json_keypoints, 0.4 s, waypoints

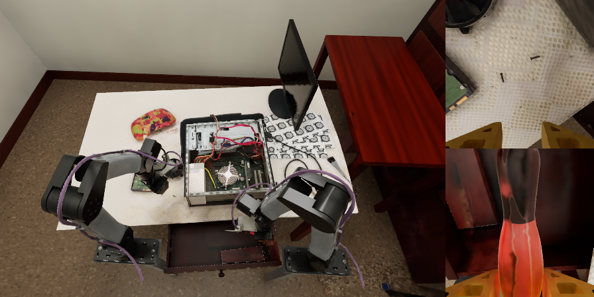R 107 -153 41, -4 -6 -100, 100 -2 -4, 25. L 241 251 121, 6 -11 -99, -59 -81 5, 23. Camera -110 -12 1003, 52 3 -85, 5 -100 0
{"right": {"points": [112.2, -146.0, 160.6, 84.7, -152.7, 41.9, 129.2, -153.5, 40.0]}, "left": {"points": [234.0, 263.8, 240.5, 229.0, 233.4, 122.6, 254.0, 267.8, 120.4]}}

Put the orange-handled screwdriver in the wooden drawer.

{"right": {"points": [105.5, -123.3, 116.0, 86.0, -124.3, -3.9, 123.6, -122.9, -4.1]}, "left": {"points": [241.2, 274.9, 204.7, 237.6, 251.7, 85.2, 258.8, 288.3, 84.9]}}
